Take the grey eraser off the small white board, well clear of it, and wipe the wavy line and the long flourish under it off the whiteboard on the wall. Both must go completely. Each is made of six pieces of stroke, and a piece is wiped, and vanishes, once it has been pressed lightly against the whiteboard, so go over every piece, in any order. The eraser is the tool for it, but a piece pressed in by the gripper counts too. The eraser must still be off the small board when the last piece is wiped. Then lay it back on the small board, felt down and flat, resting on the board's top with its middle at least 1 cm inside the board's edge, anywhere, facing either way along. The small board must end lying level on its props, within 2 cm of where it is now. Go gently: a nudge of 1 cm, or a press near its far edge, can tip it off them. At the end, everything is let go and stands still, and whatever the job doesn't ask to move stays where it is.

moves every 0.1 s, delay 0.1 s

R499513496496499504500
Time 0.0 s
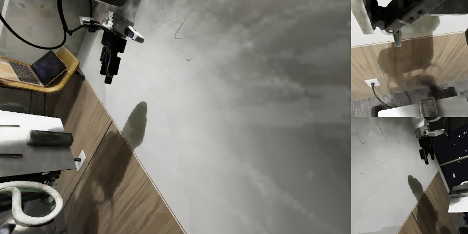C514 R446545388515598510438502579088e368450286

R497526492492498509500
R496539488488497513500
R496545487486496516500
R497539491488496516500
R498538494488496516500
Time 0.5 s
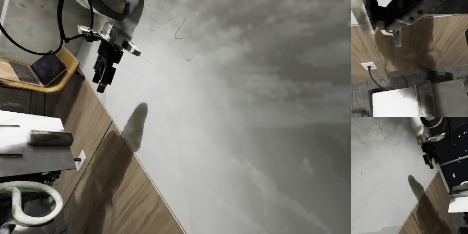C514 R444556383505600499436504577088e374449292

R498538494487496517500
R498533496489496516500
R498533496489497516500
R499530496489497515500
R499527496490497514500
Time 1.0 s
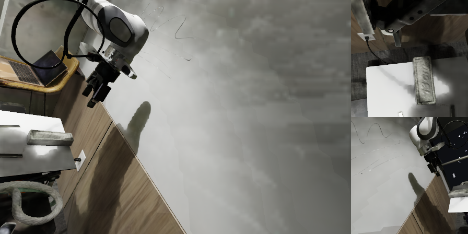C514 R442571378488598484433504574088e386450304

R500522498492497512500
R501518499493498511500
R501513500494499510500
R501509500495499508500
R501507501496499507500
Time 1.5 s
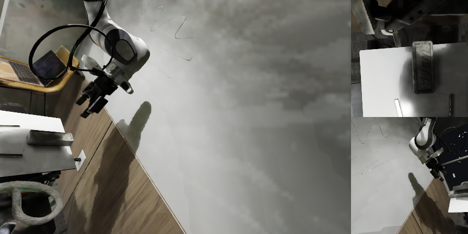C514 R441581376478594474430503571088e394452313

R501505501497499507500
R501504500497499506500
R501504500497500506500
R501503500498500506500
R501501501498500505500
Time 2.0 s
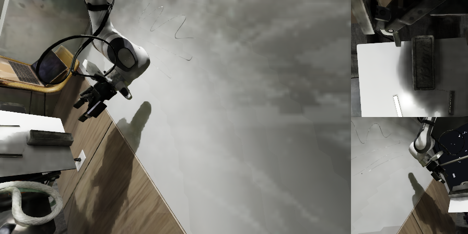C514 R441585375474592470429503571088e398454317

R502498501499500504500
R502496502500500504500
R502495502500500503500
R501495502500500503500
R501495502500500503500
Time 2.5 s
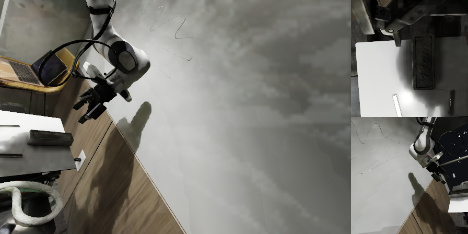C514 R441586375472591469429502570088e400455318

R501496502
R501498501
hold
hold
hold
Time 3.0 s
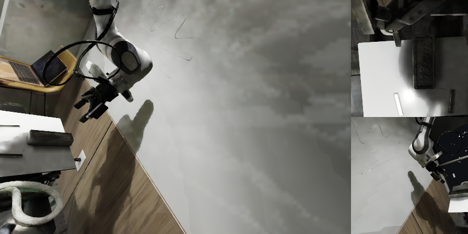C514 R441585375470590469429500570088e400455318

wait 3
R495510495498500501500
R490521490497500503500
R486533486495499505500
R483540484494499505500
R484541484494499505500
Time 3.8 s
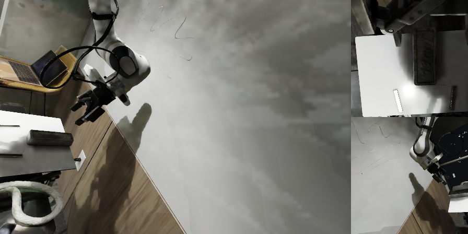C514 R439589373467588466429500570088e402457321

R488533489496499503500
R491528492
R494523495499499500500
R494520495
R495518496500499500500
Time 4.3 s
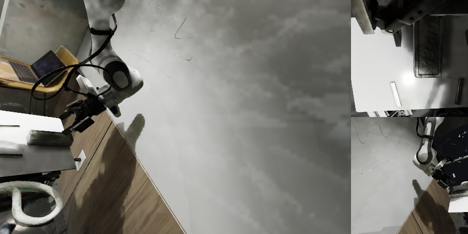C514 R435600369462583461429500570088e408461326

R495516496
R496513497
R497512497
R497512497
R497513497
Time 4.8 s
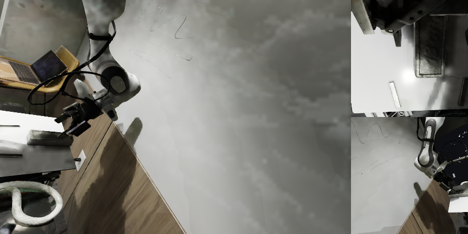C514 R434604368460582460428500570088e410462328

R496512497
R497510497
R497507497
R498505498
R498504498
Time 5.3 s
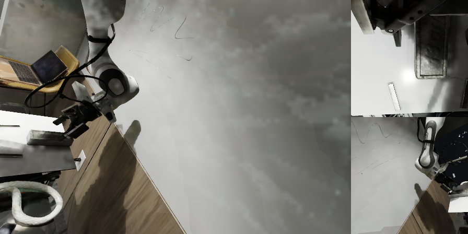C514 R434607368460582460428500570088e411463329

R498504498
R498504498
R498503498
R498500498
R499498499
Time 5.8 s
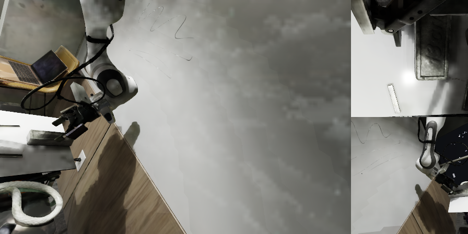C514 R433608368461583460428500570088e410463329

R500497499
R500496499
R501496499
R501497499
hold
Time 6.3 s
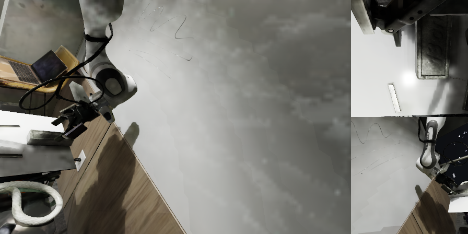C514 R433608368462584461428500570088e410463329

hold
hold
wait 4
R500506500
R500511500
R500512500
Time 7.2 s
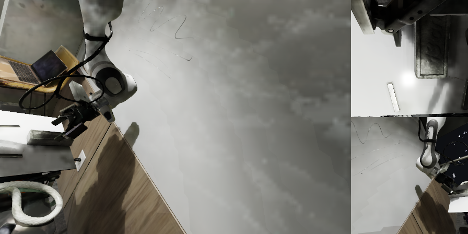C514 R433607367462584461428500569088e410462328

R500513501
R501512501
R501510502
R502508502499500500460
R502507502499500500460
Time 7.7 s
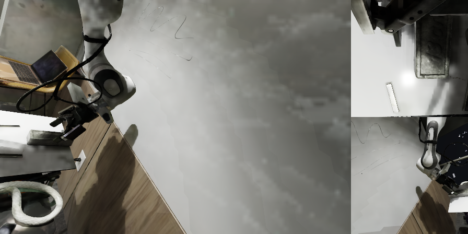C514 R433609367462584460428500569088e410463329

R502506503499500500460
R502506503500501500460
R502504504500501500460
R502502504500501500460
R502501503499501500460
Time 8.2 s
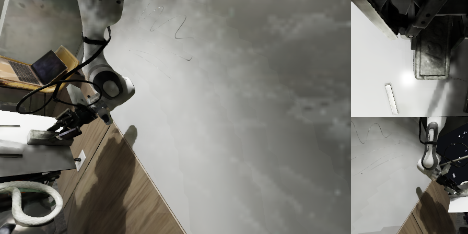C514 R433611367462584460427500569050e411464330

R501501502499501500460
R500501501499500500460
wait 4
R500493499
R500486499
R500470500502500499490
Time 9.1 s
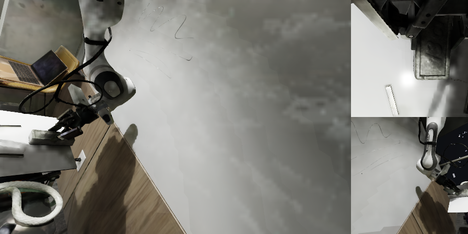C514 R433611368463584460428501569050e411464330

R499455500503499497490
R499434500509498491490
R498418500513498486490
R494408498517497482490
R490429491513497486490
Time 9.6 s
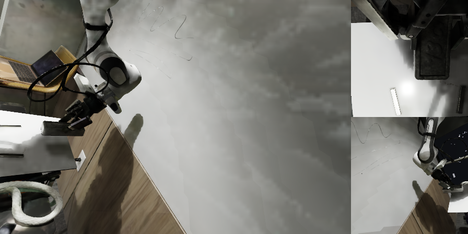C514 R436600372468588465427501569050e405459324

R489431489513497485490
R491434490514497483490
R494429495516497481490
R496423499519496479490
R496420500520496478490
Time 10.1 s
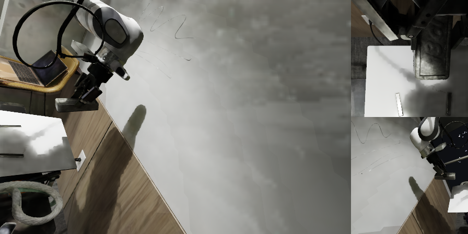C514 R436570376489598481425504566050e382450301

R497420501520496478490
R497422501520496478490
R499425503519497478490
R500427505519497478490
R501429508519497478490
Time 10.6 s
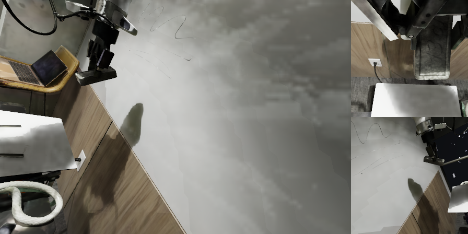C514 R437542381513599503424508564050e365452280

R502430510518496478490
R504431511518496479490
R505430513518496479490
R507430515518497479490
R508428517517497479490
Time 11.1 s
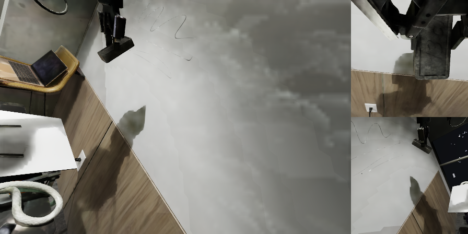C514 R440512389539588529424513563049e353458268

R510428519517497479490
R513428520517497479490
R517428521516498478490
R519429522516498478490
R519437520514499481490
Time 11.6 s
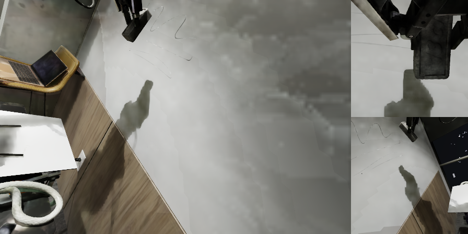C514 R444484399557566550425517563049e349461266

R519444519511499484490
R517458516506500489490
R515468513503501493490
R511480509501501496490
R508488506500501497490
